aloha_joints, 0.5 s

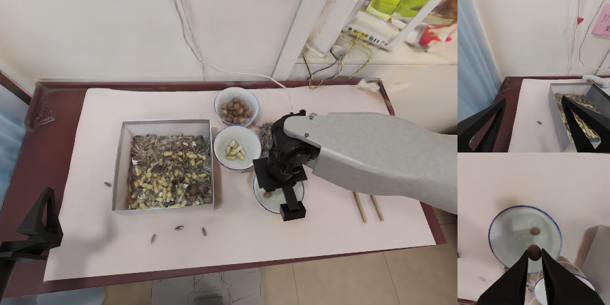R joints -60 -51 94 110 30 31 79, 416 -164 99, -12 -12 -99, -11 99 -11, 21. L joints -43 4 11 -135 9 11 6, 378 295 244, 99 1 -14, 1 -100 0, 89. Camera 298 3 603, 38 -11 -92, -6 -99 10
[-0.754, 0.062, 0.196, -2.357, 0.164, 0.184, 0.099, 0.99, -1.055, -0.886, 1.642, 1.913, 0.531, 0.543, 1.380, 0.24]

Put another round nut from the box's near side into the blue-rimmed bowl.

[-0.754, 0.062, 0.196, -2.357, 0.164, 0.184, 0.099, 0.99, -0.934, -0.921, 1.614, 1.838, 0.653, 0.578, 1.285, 0.20]
